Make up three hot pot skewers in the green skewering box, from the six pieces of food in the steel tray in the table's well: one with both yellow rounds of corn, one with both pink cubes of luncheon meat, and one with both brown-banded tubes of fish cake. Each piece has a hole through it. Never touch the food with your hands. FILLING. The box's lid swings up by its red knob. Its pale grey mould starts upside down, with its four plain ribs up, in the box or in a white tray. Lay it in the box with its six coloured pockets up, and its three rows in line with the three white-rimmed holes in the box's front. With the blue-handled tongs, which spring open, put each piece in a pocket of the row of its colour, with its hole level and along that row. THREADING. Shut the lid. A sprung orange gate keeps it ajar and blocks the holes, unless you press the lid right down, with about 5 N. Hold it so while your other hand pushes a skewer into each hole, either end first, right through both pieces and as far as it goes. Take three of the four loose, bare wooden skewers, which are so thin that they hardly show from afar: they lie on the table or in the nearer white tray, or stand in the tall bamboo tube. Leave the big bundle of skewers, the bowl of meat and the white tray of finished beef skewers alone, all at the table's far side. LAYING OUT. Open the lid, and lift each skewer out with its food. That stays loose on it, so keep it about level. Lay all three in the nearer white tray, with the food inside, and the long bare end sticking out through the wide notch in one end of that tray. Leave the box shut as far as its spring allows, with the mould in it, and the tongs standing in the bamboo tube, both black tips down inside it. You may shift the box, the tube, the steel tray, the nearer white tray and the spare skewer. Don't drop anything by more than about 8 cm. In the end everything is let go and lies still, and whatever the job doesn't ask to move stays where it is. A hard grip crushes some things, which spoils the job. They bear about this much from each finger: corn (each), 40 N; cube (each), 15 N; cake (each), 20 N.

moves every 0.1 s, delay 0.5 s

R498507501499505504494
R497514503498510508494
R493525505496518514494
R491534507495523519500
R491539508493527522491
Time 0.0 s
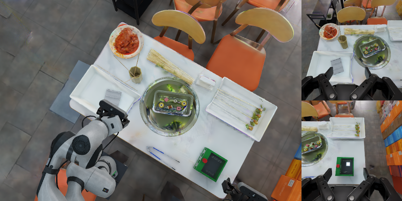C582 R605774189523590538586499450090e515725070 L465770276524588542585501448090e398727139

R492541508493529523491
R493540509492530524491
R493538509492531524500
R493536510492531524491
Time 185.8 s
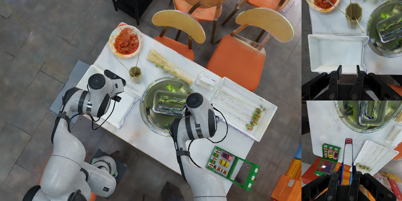C582 R584789262544587480521511597036e553708157 L449801298500600500585500448046e421700186

R527531448494504464500
R524548457495503468500
R521560466496501472500
R519564474497500476500
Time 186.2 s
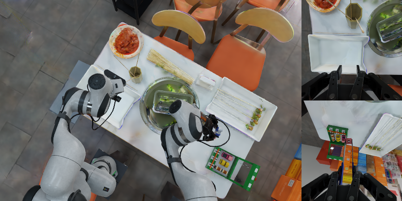C582 R591786245570563467534512593036e549707155 L449801298500600500585500448046e421700186

R517563479497500478500
R514554485498500482500
R512546490499499485500
R509536496500498488500
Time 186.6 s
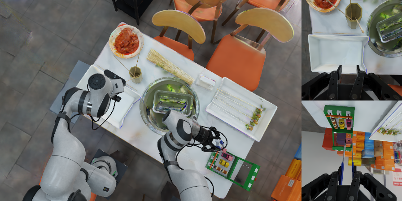C582 R597796229583535457543507590036e548709159 L449801298500600500585500448046e421700186

R507527502501497491500
R506520506502497493500
R505515507503497495500
R505507507503496496500
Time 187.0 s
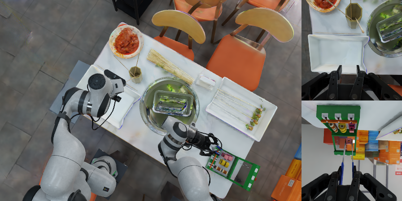C582 R600816221586518453547504588036e549718173 L449801298500600500585500448046e421700186

R505502507503496496500
R505498506503496496500
R505497506503496496500
R506497505503496496500
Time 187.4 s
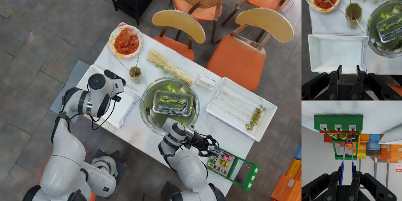C582 R601827219587512452548504588036e549725180 L449801298500600500585500448046e421700186

R506497505503496496500
R505498503502497497500
R503500501501497498500
R501502500
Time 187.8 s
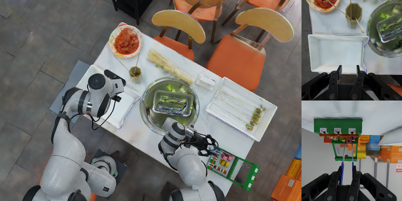C582 R601829219587512452548503587036e549727182 L449801298500600500585500448046e421700186

R501502499
R501502498
hold
hold
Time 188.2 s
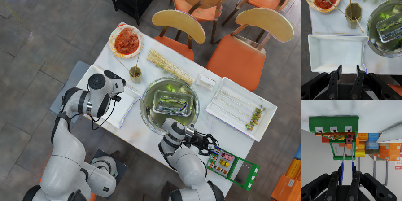C582 R602828221588510454547500588036e548727182 L449801298500600500585500448046e421700186

hold
hold
hold
hold
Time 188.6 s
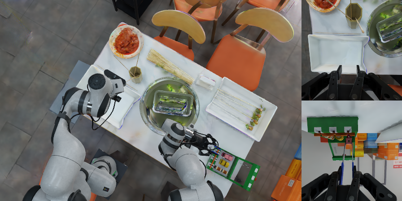C582 R602829220589509455545499589036e548727182 L449801298500600500585500448046e421700186

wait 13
R500505499
R501508499
R501510499
R501510499499501500500
R501511500
R501513501
R500516501
R500516501
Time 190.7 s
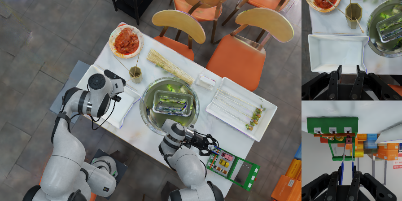C582 R603829220589510455545500589036e548727182 L449801298500600500585500448046e421700186

R500514502
R500511502
R500508503
R500507504
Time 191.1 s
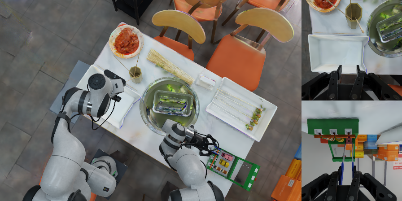C582 R603830220589511455545500589036e548727182 L449801298500600500585500448046e421700186

R500507504
R500507504
R500506504
R501505503
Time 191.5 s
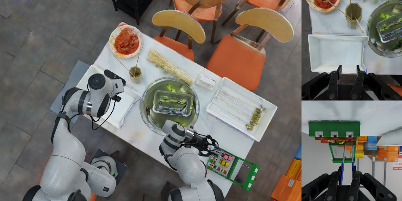C582 R603832219589511455545501589036e548728183 L449801298500600500585500448046e421700186

R500502502
hold
hold
hold
hold
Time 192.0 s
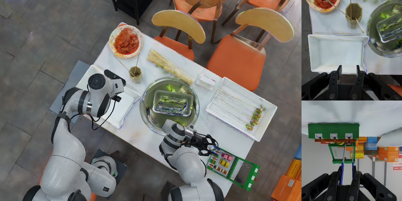C582 R603834220589510455545500589036e548729184 L449801298500600500585500448046e421700186

hold
hold
hold
hold
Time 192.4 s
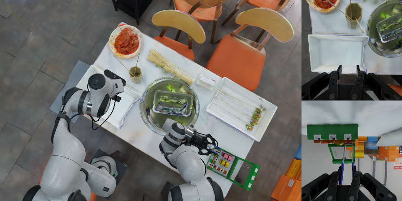C582 R603834221589509454546500589036e548731185 L449801298500600500585500448046e421700186

R499499499500500500504
hold
hold
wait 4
R501499498
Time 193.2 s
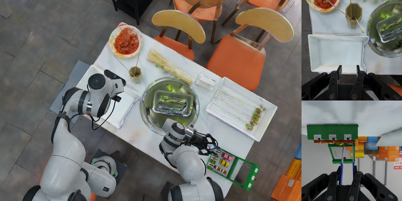C582 R603834221589509455546500589040e548731185 L449801298500600500585500448046e421700186

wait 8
R499489500
R499480500
R495465500502500502500
R491454499502501504500
R473452499507501513500
R455455500511501521500
R440465502515501528500
R434471503518500531500
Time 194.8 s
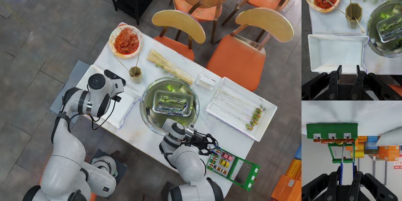C582 R603833221589510455546499589040e548729184 L449801298500600500585500448046e421700186

R435482503519500532500
R437490503519500532500
R439498502519500532500
R440502503519500532500
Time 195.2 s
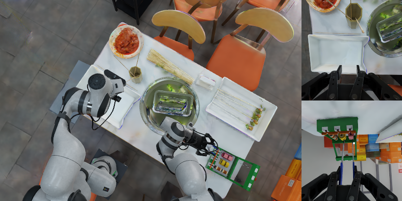C582 R595822221585524453549496587040e547719174 L449801298500600500585500448046e421700186

R439503503519500532500
R439502504519500531500
R438501504519499531500
R438501504520499530500
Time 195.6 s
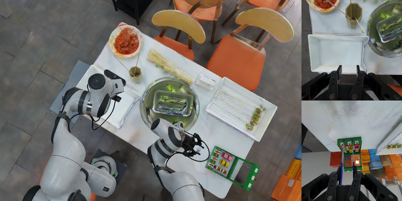C582 R572817223570560461553493585040e545707155 L449801298500600500585500448046e421700186

R438506504520499530500
R438510503521500530500
R440517502520499528500
R441523502520499527500
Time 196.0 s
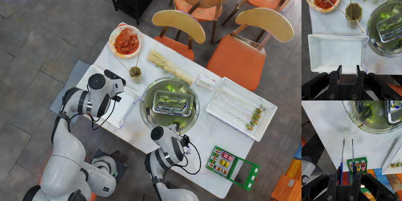C582 R551820224544587475558494581040e544701140 L449801298500600500585500448046e421700186

R454528501516499521500
R466532501512498516500
R481532502507498509500
R489532505504497505500
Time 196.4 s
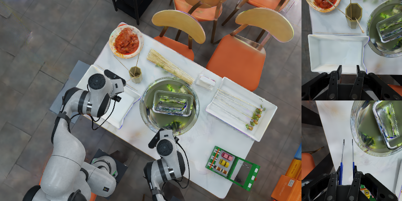C582 R530823227511599495562497578040e544699127 L449801298500600500585500448046e421700186

R493530507501497502500
R494527508500496501500
R494519509499496501500
R494511508499496501500
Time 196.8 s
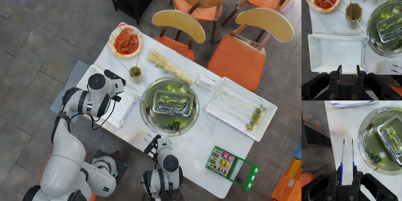C582 R515832226488599513564498576040e544699124 L449801298500600500585500448046e421700186

R494505508500496501500
R494500509500496501500
R493499509500496501500
R494500509500496501500
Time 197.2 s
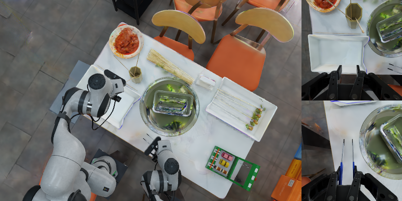C582 R514840225486598515565497576040e543700129 L449801298500600500585500448046e421700186

R494500508
R496502506
R497502503
R499502500
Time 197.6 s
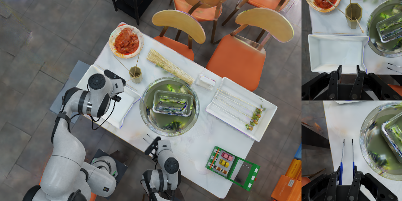C582 R515842225486598515565497576040e543700132 L449801298500600500585500448046e421700186

hold
hold
R500498498
R500498499
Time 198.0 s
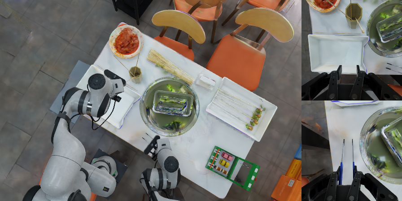C582 R513842227485598515562497578040e543700133 L449801298500600500585500448046e421700186

R501498499
R501498499
R501498499
R501498499
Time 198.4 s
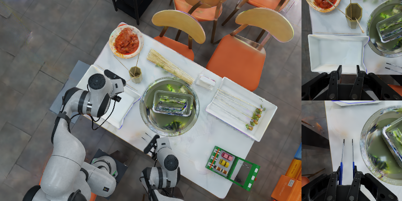C582 R513843228485598514562498578040e543700135 L449801298500600500585500448046e421700186

R501498499
R501498499
R501498499
R501498499
R501498499
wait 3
R501506498
R501513498
R501518498
R501523500
R503527500
